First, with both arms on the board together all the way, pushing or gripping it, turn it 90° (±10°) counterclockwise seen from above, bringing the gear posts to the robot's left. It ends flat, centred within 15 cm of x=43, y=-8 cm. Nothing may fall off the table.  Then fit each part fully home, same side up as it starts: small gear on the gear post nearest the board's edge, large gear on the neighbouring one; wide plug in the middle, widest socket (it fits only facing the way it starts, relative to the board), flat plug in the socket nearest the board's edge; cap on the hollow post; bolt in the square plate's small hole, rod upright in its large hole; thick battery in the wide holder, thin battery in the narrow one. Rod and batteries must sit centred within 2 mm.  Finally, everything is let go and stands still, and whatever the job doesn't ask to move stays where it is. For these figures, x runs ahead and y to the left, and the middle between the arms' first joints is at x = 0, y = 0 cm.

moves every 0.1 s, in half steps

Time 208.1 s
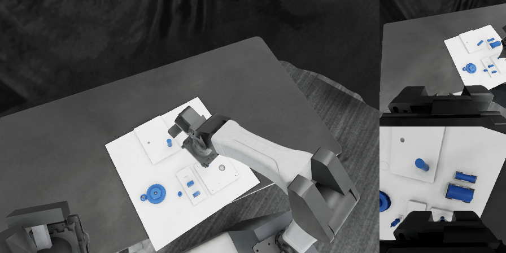C565 R514684301490599511571499570010 L436650247490582556598499518030

R497500504
R497500504
R495498504
R495498504
R495498504
R495498504
R495498504
R495498504
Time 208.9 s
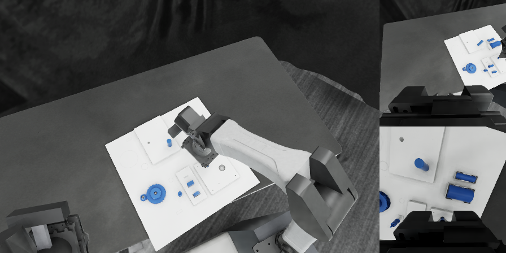C565 R514685301491599511571499570010 L436650247490582556598499518030

R497498504
R497498504
R497498504
R497498504
R497498504
R497498504
R497498504
R497498504
R497498504
R497498504
R497498504
R497498504
R497498504
R497498504
R497498504
R496498502
R496498502
R496498502
R496498502
R496498502
R496498502504500503492
R496498502505500506492
R498498501510500511492
R498500501515500517492
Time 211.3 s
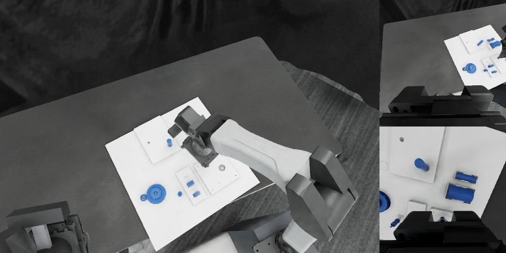C565 R514685301489599512571499570010 L436650247490582556598499518030

R500500500520500519492
R500500500521500521492
R500500500520500519492
R500500500520500519492
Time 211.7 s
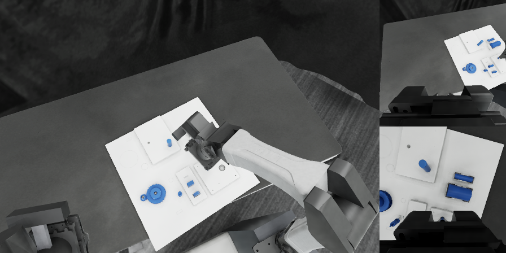C565 R514685301481596520571499570010 L436650247490582556598499518030

R500500500520500519492
R500500500519500520492
R500500500519500520492
R500500500519500520492
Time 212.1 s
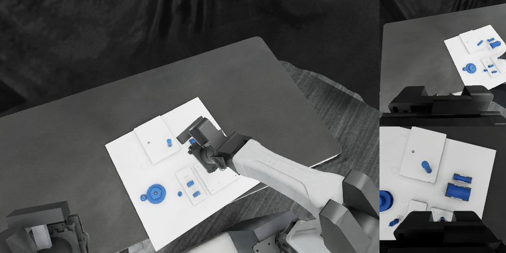C565 R514685300473592528571499570010 L436650247490582556598499518030

R500500500518500518492
R500498500518500518492
R500496500516500515492
R500494500513500514492
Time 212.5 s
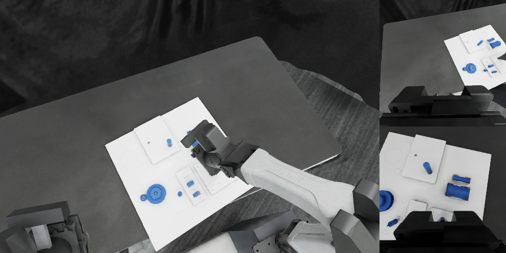C565 R515686300468589533571499570010 L436650247490582556598499518030

R500496500511500510492
R500496500509500509492
R500498500508500507492
R500500500505500506492
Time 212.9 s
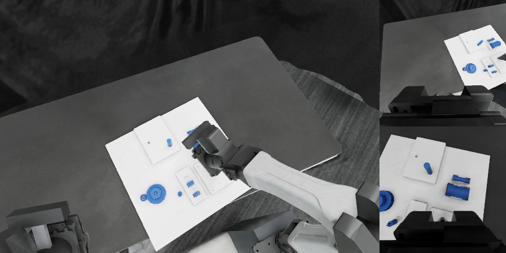C565 R515686300466587535571499570010 L436650247490582556598499518030

R502500499505500506492
R502500499505500506492
R502500499505500506492
R502500499504500505492
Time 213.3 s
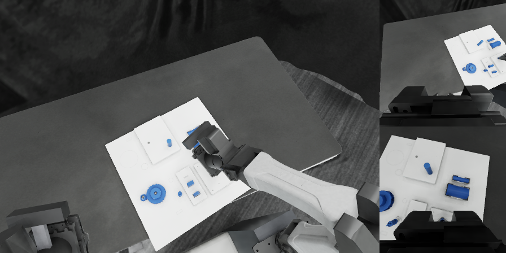C565 R515686300466587535571499570010 L436650247490582556598499518030

R502500499504500505492
R502500499504500505492
hold
hold
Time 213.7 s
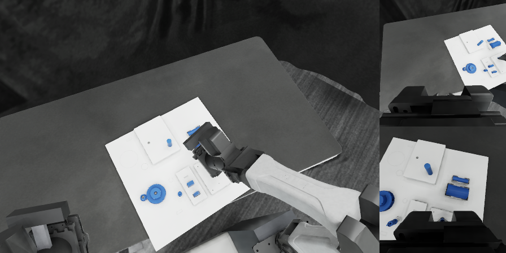C565 R515686300464586537571499570010 L436650247490582556598499518030

hold
hold
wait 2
R500500500500500500514
R500502500500500500506
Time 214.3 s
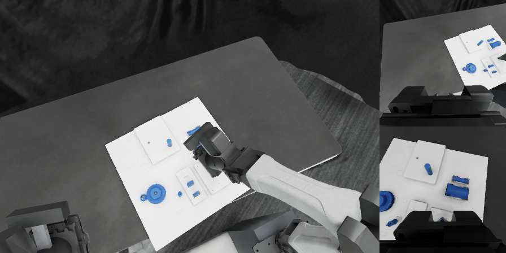C565 R514686301463585538571500570016 L436650247490582556598499518030

R500500500500500500523
R508506489496500495511
R515510481491500491515
R515508480491500491500
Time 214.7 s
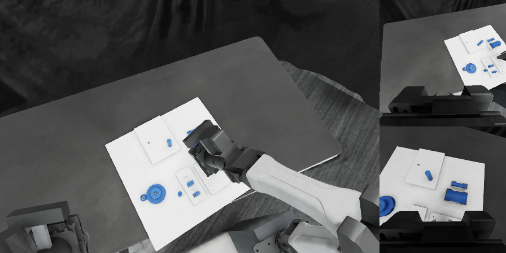C565 R513685303461583540571500570034 L436650247490582556598499518030

R515508480491500491500
R514506482492500493500
R511498486492500493500
R509490487495500494500
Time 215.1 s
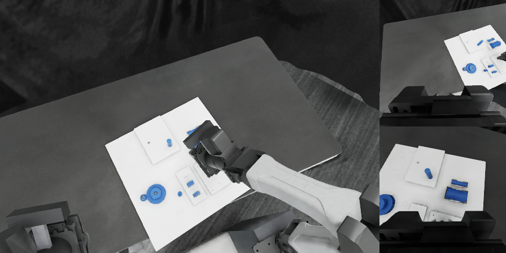C565 R514686302462584539571500570034 L436650247490582556598499518030

R507474488495500494500
R504458494
R494436501
R487424504
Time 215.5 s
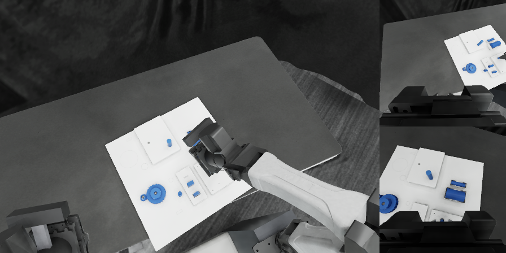C565 R513680302462584539571500570034 L436650247490582556598499518030

R473424509497498499500
R463430511496496497500
R447450514496494495500
R435478518492492493500
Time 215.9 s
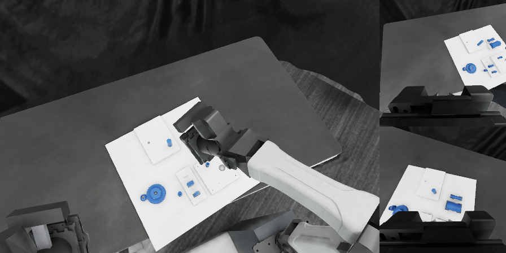C565 R505667308458580542570500571034 L436650247490582556598499518030

R454506507490494489500
R455520508490496489500
R454520511491496491500
R448516516493496495500
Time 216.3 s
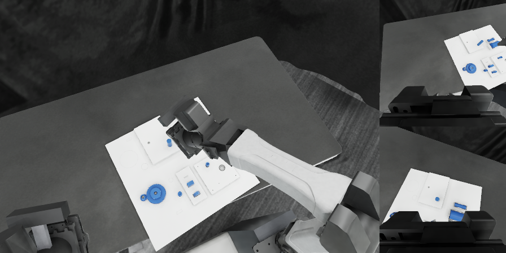C565 R496668312458582539568500573034 L436650247490582556598499518030

R451518515496496495500
R460520508496496495500
R461520508496496497500
R464518508
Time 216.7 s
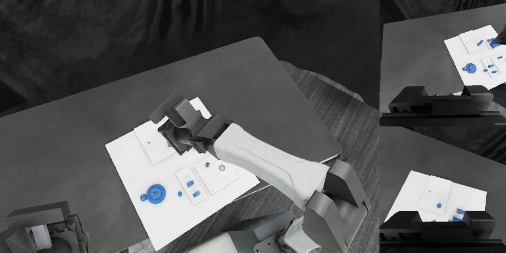C565 R491670314458583538567500575034 L436650247490582556598499518030

R469516509
R470510508
R470510508
R469510509
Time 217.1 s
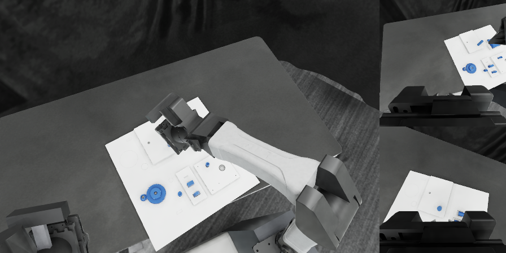C565 R490672316459583537566500575034 L436650247490582556598499518030

R469514509
R470514508500498500500
R475510503
R477506502
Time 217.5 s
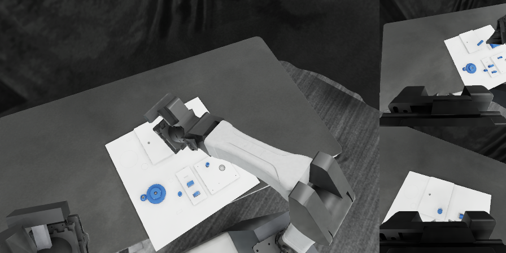C565 R488673316459583537566500575034 L436650247490582556598499518030

R479502501
R480504501
R481504502
R483506502
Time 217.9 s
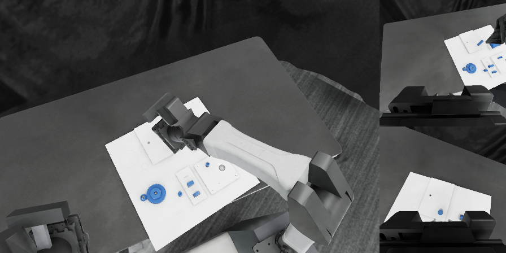C565 R487673317458583537566500575034 L436650247490582556598499518030

R487506500
R495504498
hold
hold
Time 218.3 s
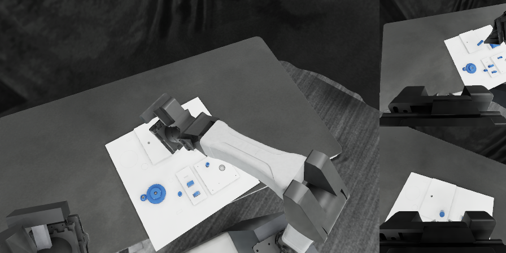C565 R485674316458583537565500576034 L436650247490582556598499518030

hold
hold
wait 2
R496506502
R494510505
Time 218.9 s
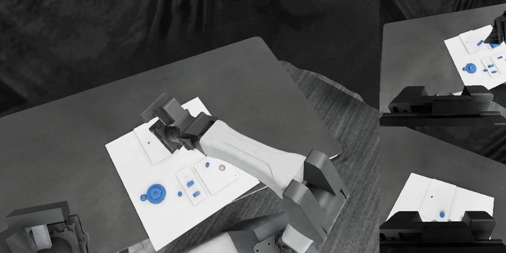C565 R485674317458583537566500576034 L436650247490582556598499518030

R488520508
R486524509
R485522510
R485516510
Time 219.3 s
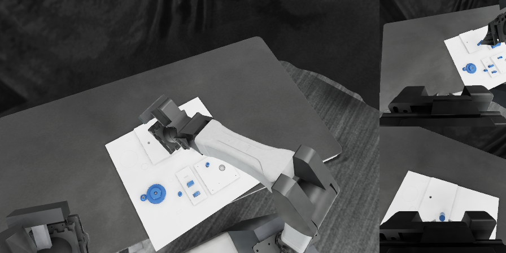C565 R484679317459584535566500575034 L436650247490582556598499518030

R486512509
R486510509
R488510508
R492514506
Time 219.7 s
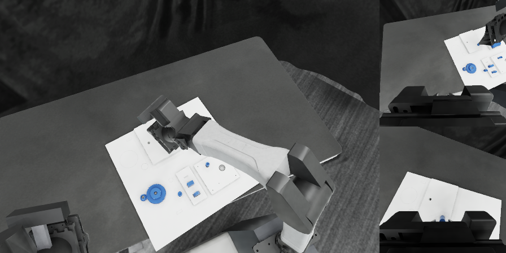C565 R483680319458584536566500575034 L436650247490582556598499518030

R495516503
R498512501
R499510498
R503510496
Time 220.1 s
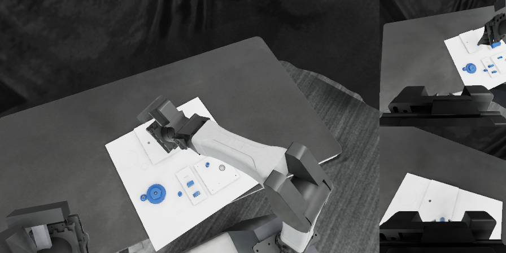C565 R482681319458583537566500575034 L436650247490582556598499518030

R503510496
R505510496
R504510494
R504512494
R505512493
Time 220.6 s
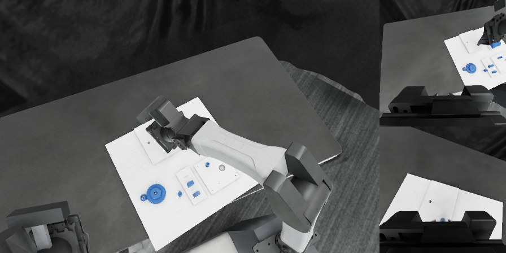C565 R481681319457582537565500576034 L436650247490582556598499518030

R506510495499500498467
R505506497499500498467
R503500501500500500480
R500498500500500500489
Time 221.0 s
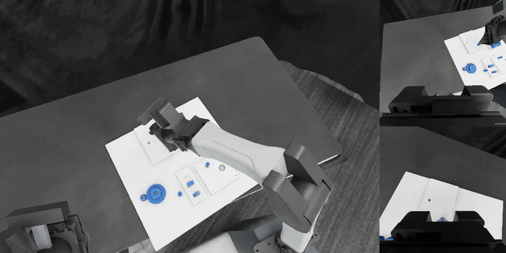C565 R482682319458583537566499575013 L436650247490582556598499518030

R500498500500500500489
R500498500500500500489
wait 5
R500496500
R498490501
R496484502
R497476504
R497466504
R496452502
R498442501
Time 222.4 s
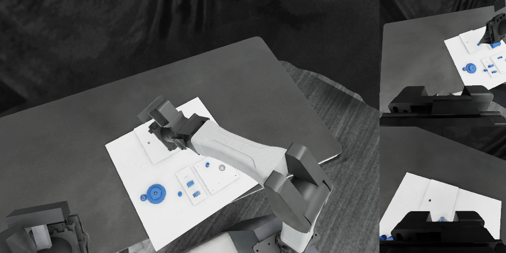C565 R482680319459583537566499575013 L436650247490582556598499518030

R504430500
R510420497500500500490
R531416487496502497490
R554416478495506494490
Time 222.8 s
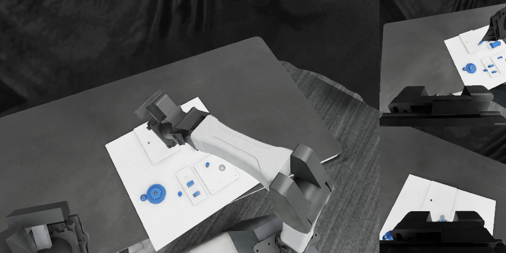C565 R483674318461585535566499575013 L436650247490582556598499518030

R578426469491508491490
R591438463488510488490
R585454470490512489490
R592474465487512486490
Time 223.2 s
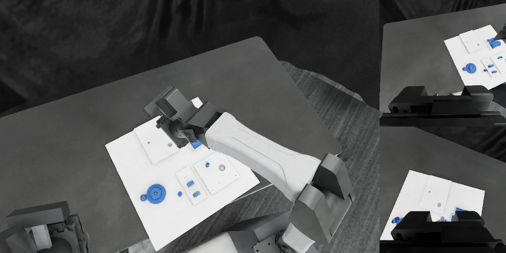C565 R492666315465587534568499573013 L436650247490582556598499518030

R598490455482512482490
R592494456482512482490
R596492456483512484490
R599488457484512485490
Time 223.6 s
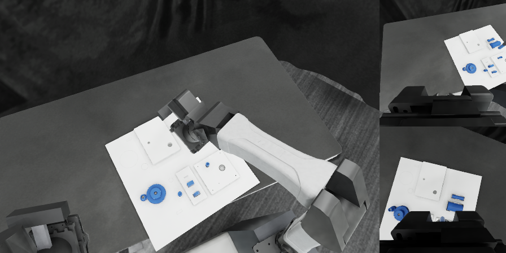C565 R504668309474593528572499570013 L436650247490582556598499518030

R589488459485512487490
R589496459485512487490
R583504460485510487490
R573506463488508488490
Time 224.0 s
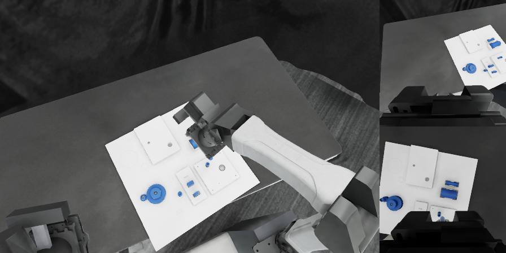C565 R516669305482596522576499565013 L436650247490582556598499518030

R560508469489506492490
R548508475493504495490
R543510479494504496490
R531502485
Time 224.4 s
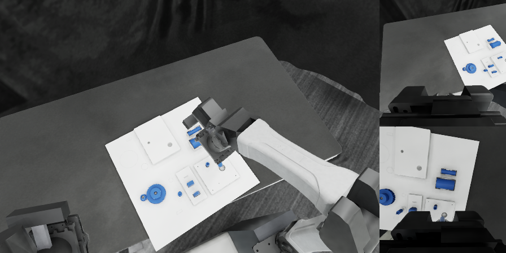C565 R522673301487598517578499563013 L436650247490582556598499518030

R524498491
R519494493501500502490
R513492496
R509492500
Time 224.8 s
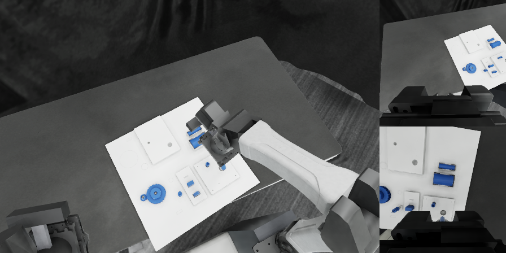C565 R525675300489598515578499562013 L436650247490582556598499518030

R505494502
R505498502504498505490
R503500505504498505490
R502500508505498506490
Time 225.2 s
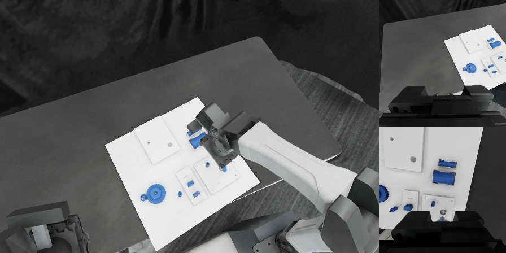C565 R525677299490598514578499562013 L436650247490582556598499518030

R500498509507498505490
R500500509505500506490
R500496509505500506490
R498492510505500506490
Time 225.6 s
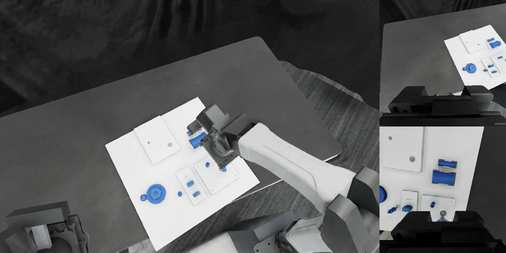C565 R525678299490598515578499562013 L436650247490582556598499518030

R500490509505498506490
R499490507504498505490
R501490506504498505490
R501490506504498505490
R501490506504500505490
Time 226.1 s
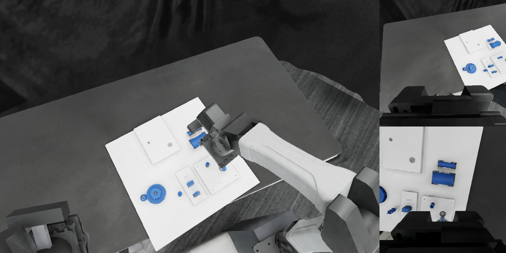C565 R525678300489598516578499562013 L436650247490582556598499518030

R500492504
R498492501
hold
hold
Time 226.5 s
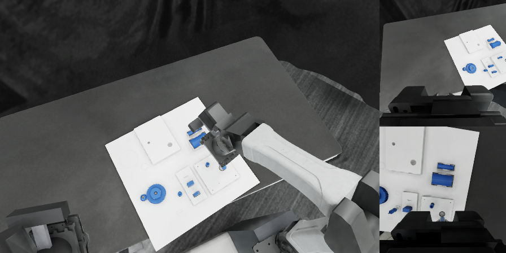C565 R525676300488598518578499562013 L436650247490582556598499518030

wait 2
R499504498
R500504500
R498508501
R496510502
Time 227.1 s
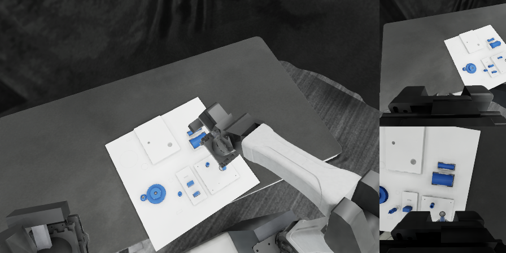C565 R525677300487598517578499562013 L436650247490582556598499518030

R497514504
R497516504
R496516502
R496514502497500499490
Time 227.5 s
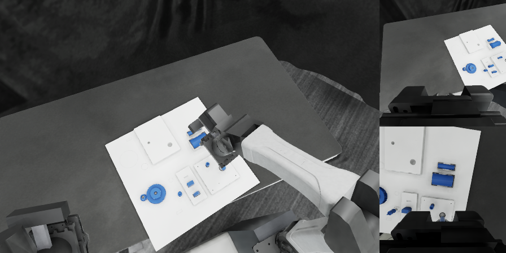C565 R525678300487597518578499562013 L436650247490582556598499518030

R496512502
R498512501
R498512501
R498512501
R500512500
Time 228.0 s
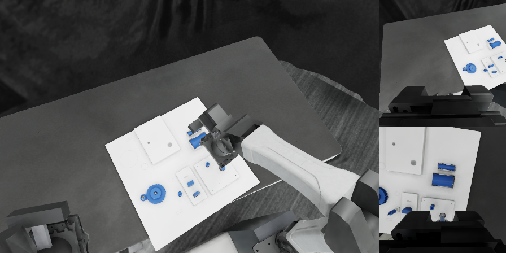C565 R525678300486597518578500562013 L436650247490582556598499518030

R500512500
R500510500
R499504503
R499500503
